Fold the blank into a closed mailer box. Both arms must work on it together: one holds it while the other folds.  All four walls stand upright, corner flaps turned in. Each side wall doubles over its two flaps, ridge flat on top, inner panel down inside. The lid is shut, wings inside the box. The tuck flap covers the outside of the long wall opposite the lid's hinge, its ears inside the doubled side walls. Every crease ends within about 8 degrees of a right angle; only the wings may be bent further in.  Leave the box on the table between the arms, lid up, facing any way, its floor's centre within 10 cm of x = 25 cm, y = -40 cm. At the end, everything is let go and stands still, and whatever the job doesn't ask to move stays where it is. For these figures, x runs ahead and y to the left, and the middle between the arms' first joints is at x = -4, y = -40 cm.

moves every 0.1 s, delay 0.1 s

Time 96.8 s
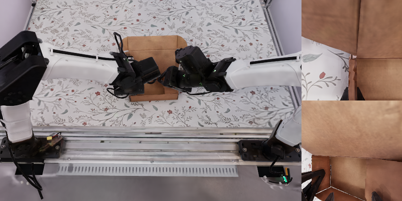C564 R513674355442573537580560506045 L482683353496591541600501507008

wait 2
R505494500501500497500 L500500500500500500508
R509488500501500495500 L500500500500500500508
R515485500501500489500 L500494497500500500506
R519479502502500485500 L500488494
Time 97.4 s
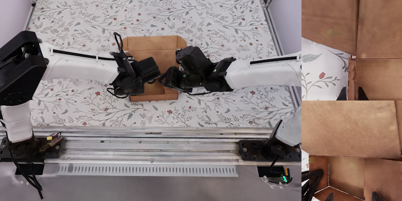C564 R515675354445575535582558505045 L483683353496591542600500507015

R520477505504500481500 L500474488
R524482505505500477500 L500461482
R528492503504500473500 L493457482506506491500
R529500500504500469500 L483459484511512482500
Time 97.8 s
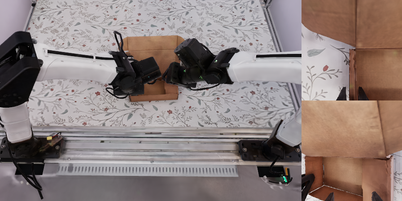C564 R518670356455582537589546506045 L483678351498591542600500506015

R526508499504499464500 L469470494515517476500
R524517498503499459500 L472476506518521472500
R520522495502498466500 L486483528519523470500
R519520495502498475500 L493489544519523470500
